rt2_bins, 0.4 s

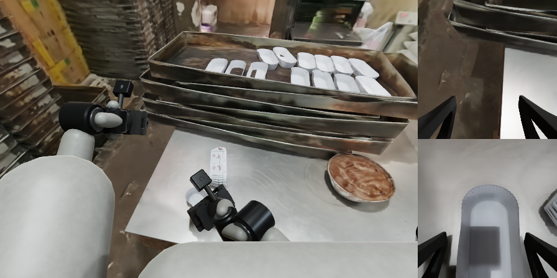R 361 85 31, 52 46 -72, 66 -75 0, 80. L 551 289 189, 74 -7 -67, -10 -100 0, 64. Base. Camera 63 60 606, 71 1 -71, 0 -100 -1

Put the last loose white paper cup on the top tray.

0 128 127 126 127 128 128 31 128 128 128 128 128 128 72 128 128 128
